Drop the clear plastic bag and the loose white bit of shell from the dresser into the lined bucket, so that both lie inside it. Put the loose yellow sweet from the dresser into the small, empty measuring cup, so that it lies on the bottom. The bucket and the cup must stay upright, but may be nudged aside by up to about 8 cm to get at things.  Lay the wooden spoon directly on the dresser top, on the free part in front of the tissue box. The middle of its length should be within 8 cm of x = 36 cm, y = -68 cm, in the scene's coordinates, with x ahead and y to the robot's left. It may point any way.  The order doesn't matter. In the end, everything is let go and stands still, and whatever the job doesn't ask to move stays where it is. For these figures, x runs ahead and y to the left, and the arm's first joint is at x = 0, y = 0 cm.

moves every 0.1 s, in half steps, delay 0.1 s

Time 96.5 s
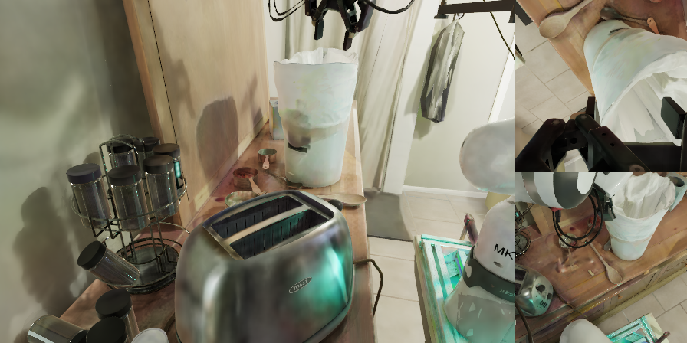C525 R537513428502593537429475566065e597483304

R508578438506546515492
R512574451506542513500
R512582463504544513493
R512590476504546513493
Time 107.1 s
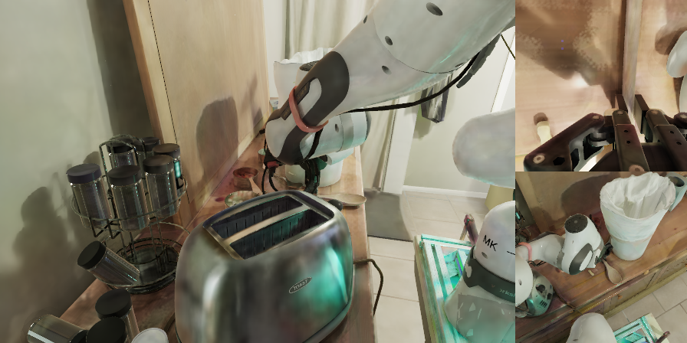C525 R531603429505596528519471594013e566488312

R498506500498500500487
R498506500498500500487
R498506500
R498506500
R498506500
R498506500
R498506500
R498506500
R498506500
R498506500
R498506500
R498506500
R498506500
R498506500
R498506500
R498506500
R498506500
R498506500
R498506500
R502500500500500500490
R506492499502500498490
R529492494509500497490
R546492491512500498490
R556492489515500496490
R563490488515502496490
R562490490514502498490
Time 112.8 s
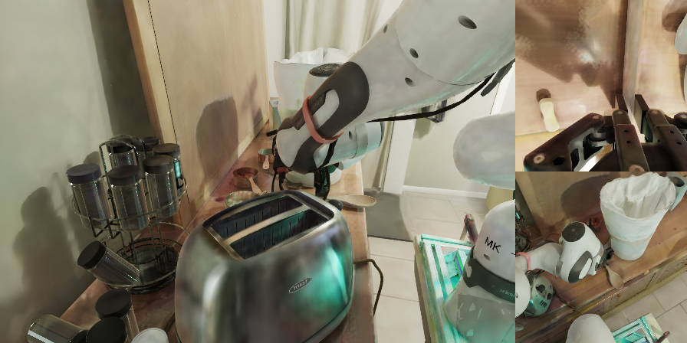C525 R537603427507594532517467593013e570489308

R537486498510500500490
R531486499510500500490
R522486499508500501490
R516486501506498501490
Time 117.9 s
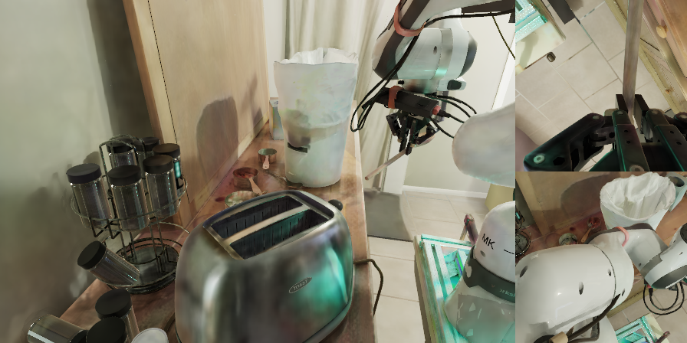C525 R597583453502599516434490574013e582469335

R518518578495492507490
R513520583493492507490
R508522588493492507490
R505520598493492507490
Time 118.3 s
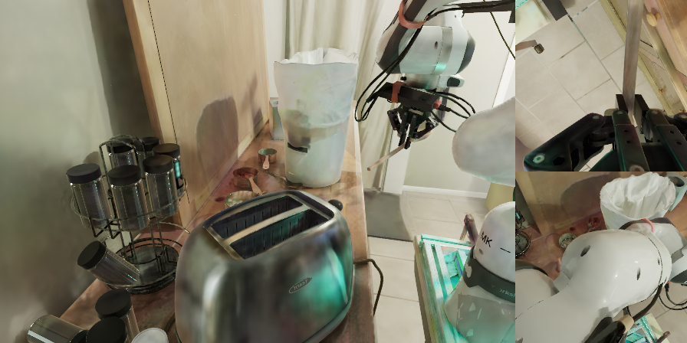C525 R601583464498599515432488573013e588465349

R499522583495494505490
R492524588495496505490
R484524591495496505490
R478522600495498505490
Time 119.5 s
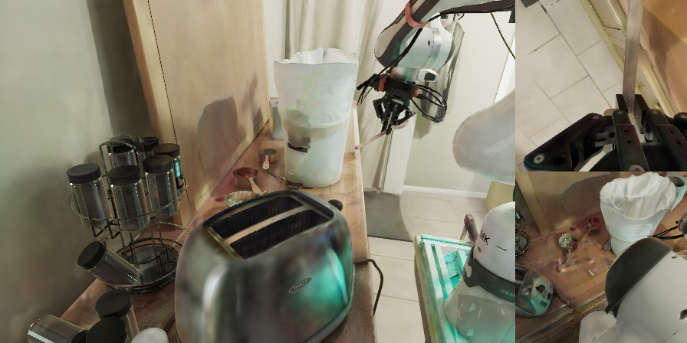C525 R600585501490599514430483570013e612469385

R450520573
R448524573496500501490
R447526577496500501490
R444526586
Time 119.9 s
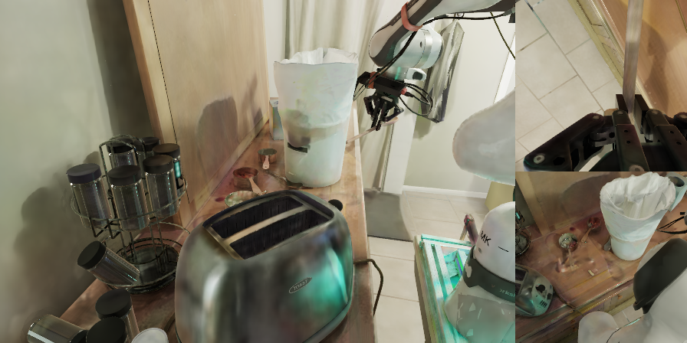C525 R595585514488598515431481569013e617474395

R450524571496500501490
R446528572498500502490
R444530574500500500490
R439530581500500498490
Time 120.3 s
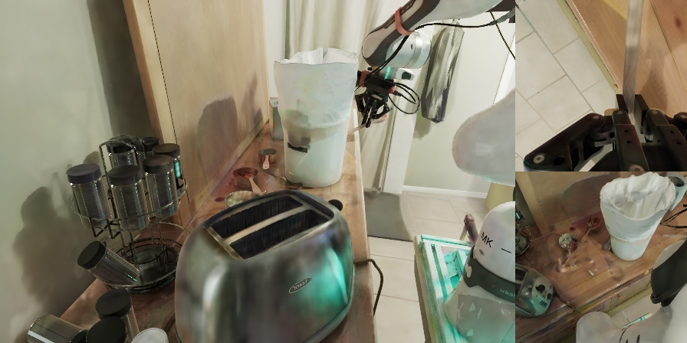C525 R590586525485597517431478569013e619480404

R441528568
R436532569500498498490
R436536573500498498490
R433540578502498498490
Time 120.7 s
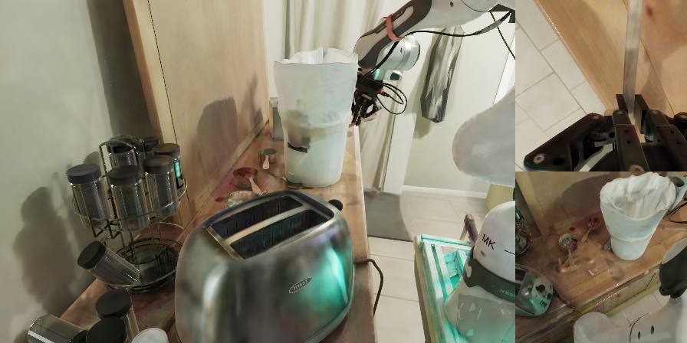C525 R585588534484597519430475567013e619486411

R439538565
R443548556500500498490
R448554546
R453556541501500496490
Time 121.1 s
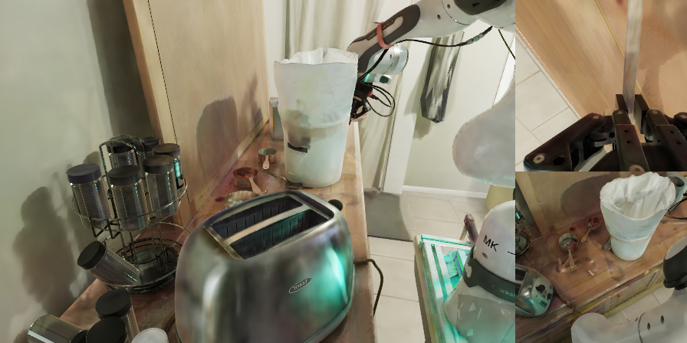C525 R578591544482596521430472566013e617493418

R456554536
R457548530
R459542526503502496490
R462536522
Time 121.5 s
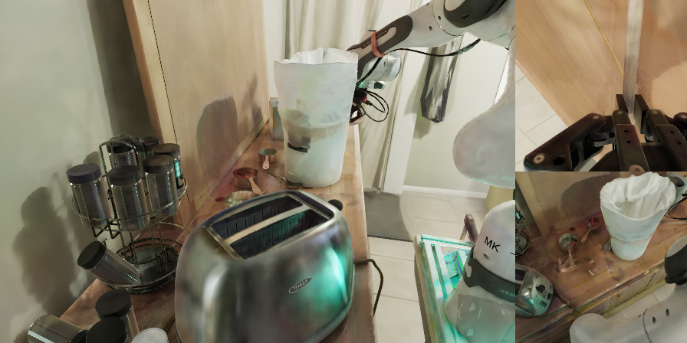C525 R576596547481596521430472565013e616498422

R465530517
R468530511
R470534509
R471536506
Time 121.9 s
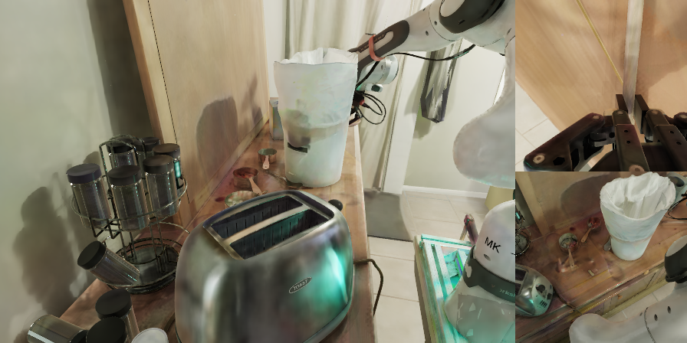C525 R575598549481596522430471565013e616501424

R471538506
R471532504
R471526504
R471520504
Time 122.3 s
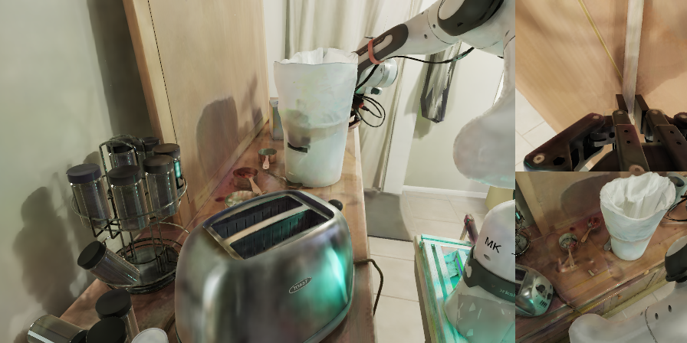C525 R575601549481596522430471565013e615502425

R471518504
R471518502
R473516502
R482512501
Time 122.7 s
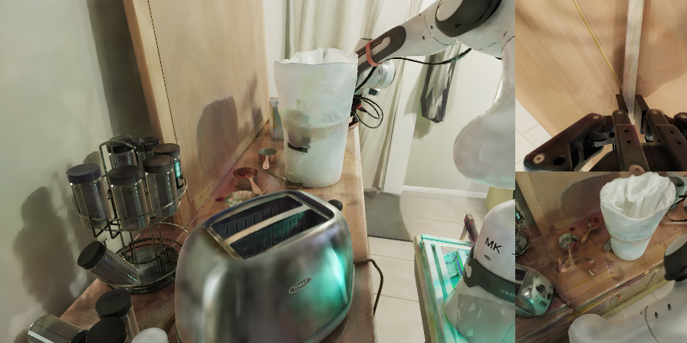C525 R573602550482596522430472565013e615503425

R495506503
R504502503
R508500501
R506500499
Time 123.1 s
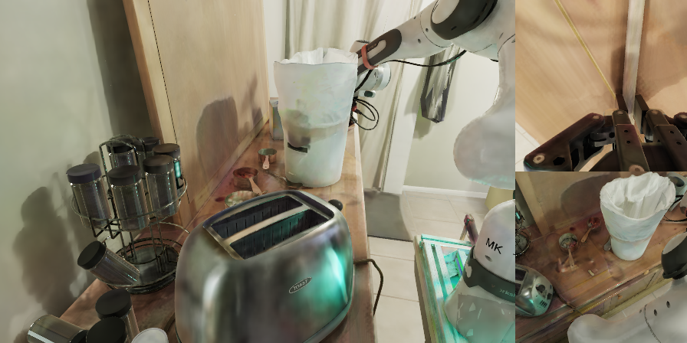C525 R571603550483596522430472566013e613504426

hold
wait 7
R498498498
R496498497
R496498497500498500514
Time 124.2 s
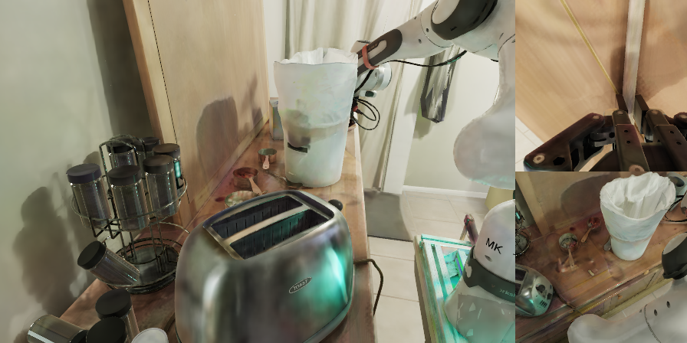C525 R572603550484596523430472566013e613504426

R496498497500498500512
R498500498500498500512
R501500496
hold
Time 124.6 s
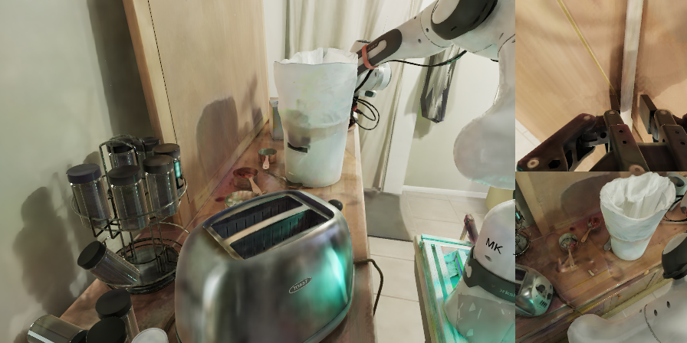C525 R571603550483596523430472566025e613504426

hold
hold
hold
hold
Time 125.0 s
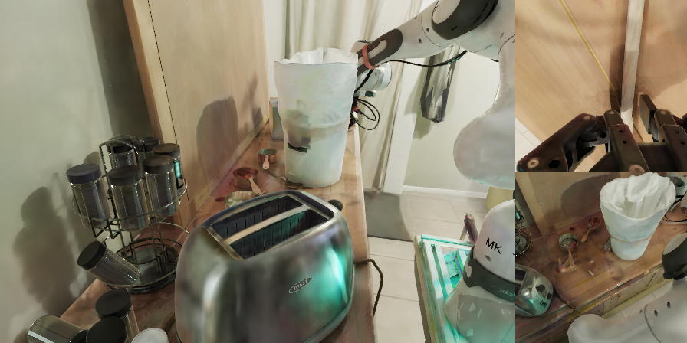C525 R571603550483596522430472566025e613504426

hold
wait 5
R503480492
R508458489
R504436476493500503500
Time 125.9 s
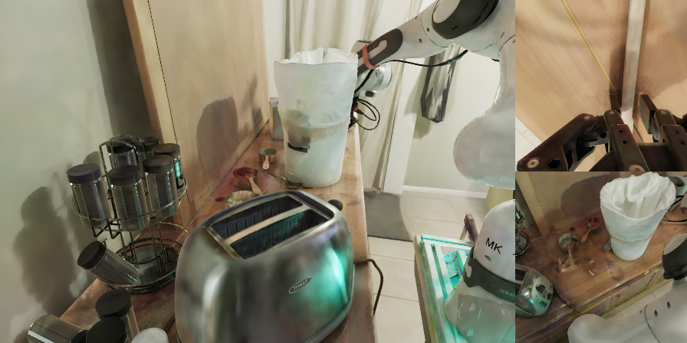C525 R572603550483596523430472565025e614503426

R502418464489498504500
R481428438474496510500
R464442419463494516500
R464462432467494515500
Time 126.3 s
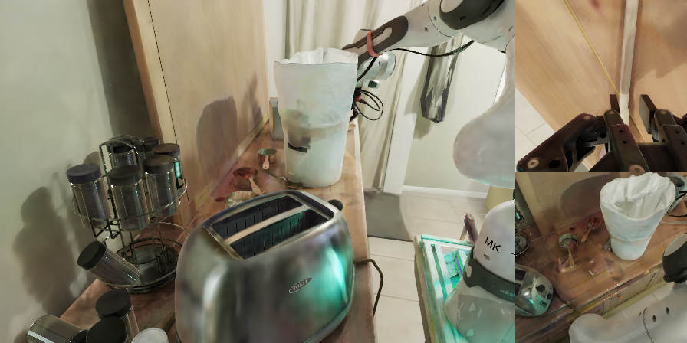C525 R572594545481597517429475566025e615499423

R454478434465494519500
R448488435460492522500
R455490452467494519500
R449490453466494523500
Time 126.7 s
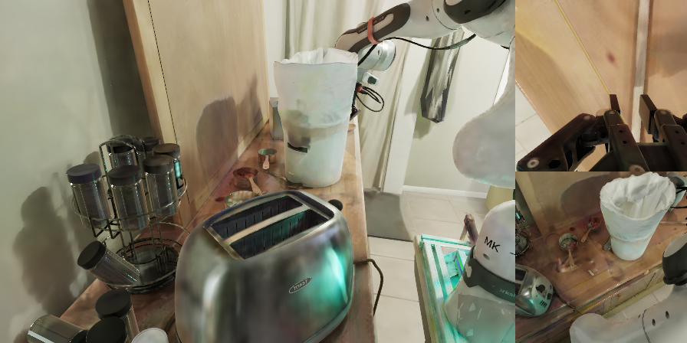C525 R566592533476597499428482567025e615497422

R441492450461494526500
R449494464468496523500
R443492461466496525500
R438490454461494528500
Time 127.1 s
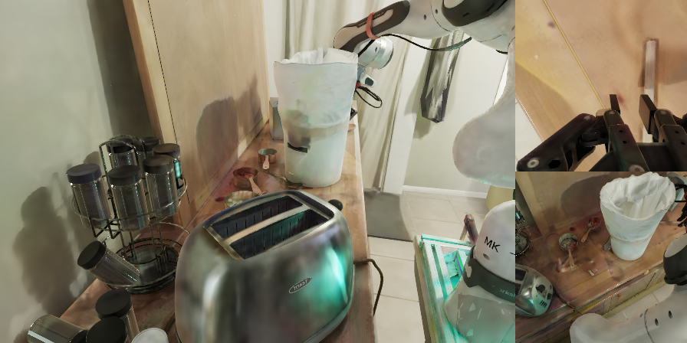C525 R561592524470594483427488567025e615499423

R447488465468496525500
R441488462465496527500
R438486456461496528500
R446486467468496523500
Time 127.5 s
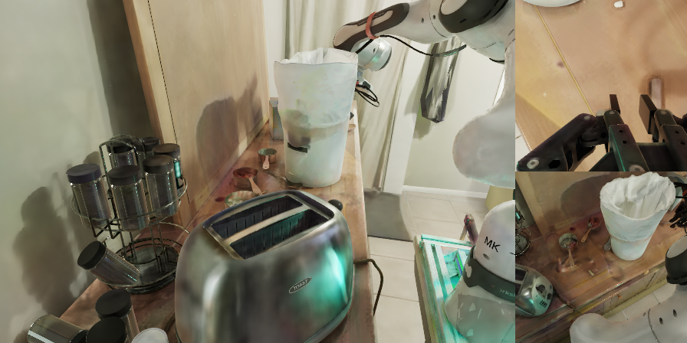C525 R555591515462587468426493567025e615503426

R443488465466496525500
R441490462466496525500
R443490465468498523500
R448494471473498520500
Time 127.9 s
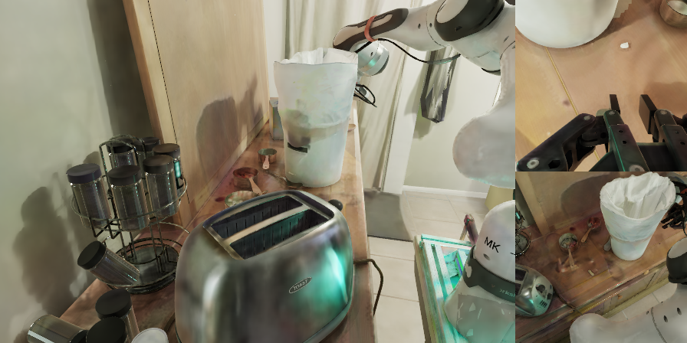C525 R549591507456577453424497565025e615508428

R453496476475500516500
R456496481479502515500
R460496486482502513500
R465494488484502510500
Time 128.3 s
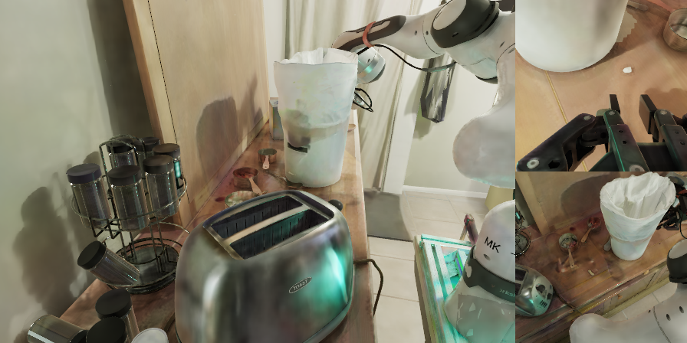C525 R544592501453570446423498564025e615512430

R469492491485502508500
R471492493487504508500
R471490493487504508500
R471492493487504508500
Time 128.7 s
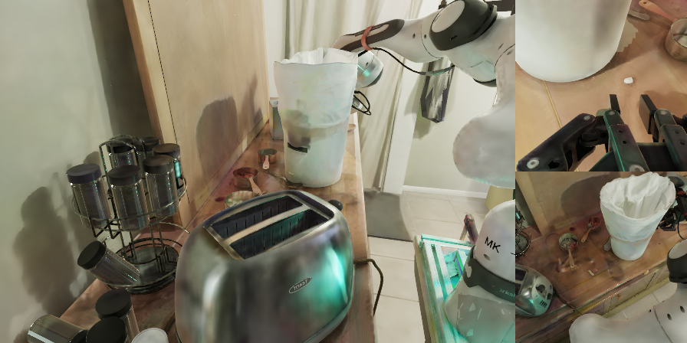C525 R542593499452566443422498563025e615513431

R475492494487504506500
R478492497489504504500
R480490499489504504500
R482488501491504505500
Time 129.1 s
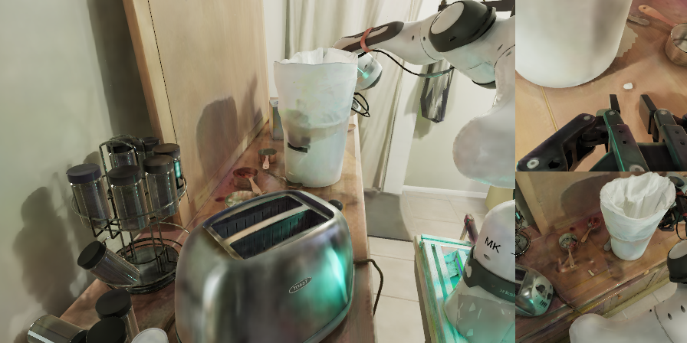C525 R540594498451564441422498563025e614514431

R484488501491504503500
R483488503491504503500
R485488504491504503500
R487490506493504503500
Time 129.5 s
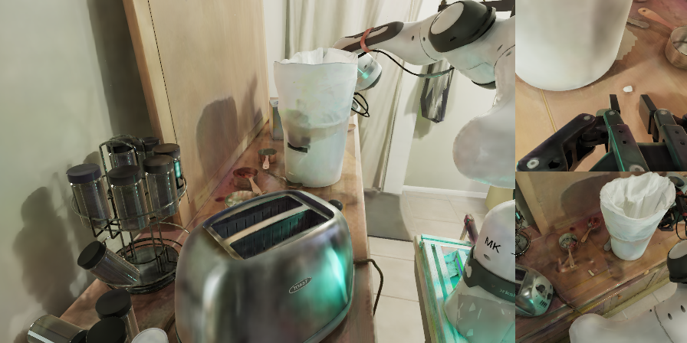C525 R539593497450563440423499563025e614515431

R491494509
R495498507
R499500506
R501502504
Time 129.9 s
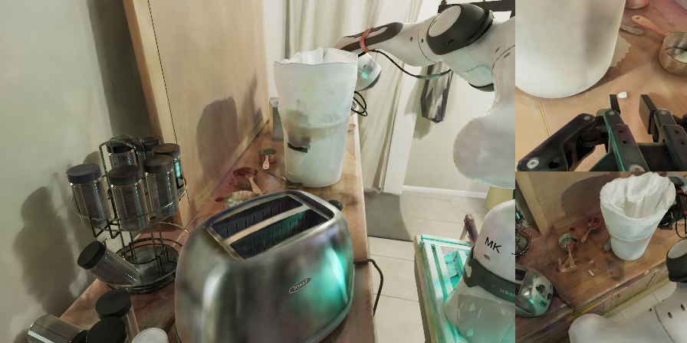C525 R538592497449561440423499564025e614516432

hold
hold
hold
hold
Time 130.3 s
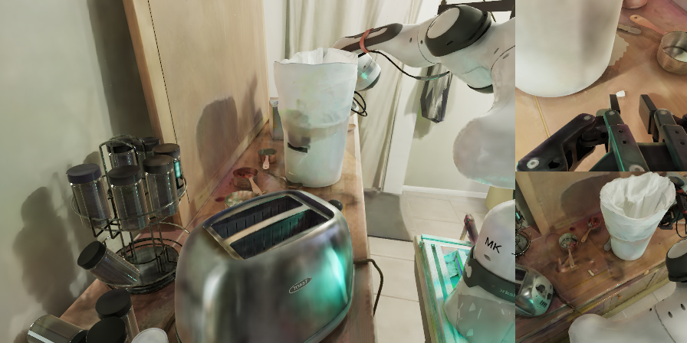C525 R538592498448561440424499564025e613517432

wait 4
R488512484
R478524470
R476526470
R473530467502502498500
R477528468
R478524470505502497500
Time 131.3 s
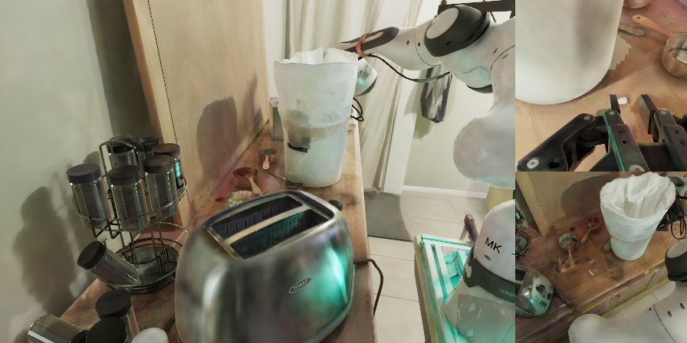C525 R534596495449560438423500564025e613517432

R484518471507502497500
R488514476507502497500
R491512478507502497500
R495512481
